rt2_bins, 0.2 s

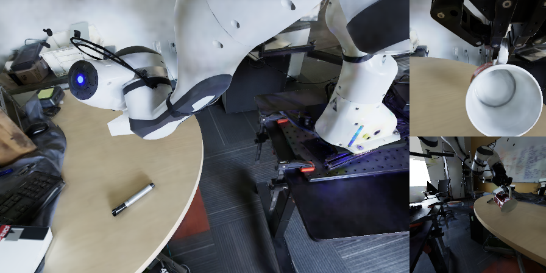R 582 -155 151, -11 -73 -68, -99 11 4, 13. Camera 417 458 559, 1 -71 -70, -99 9 -10

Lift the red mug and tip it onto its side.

0 125 135 122 97 133 122 255
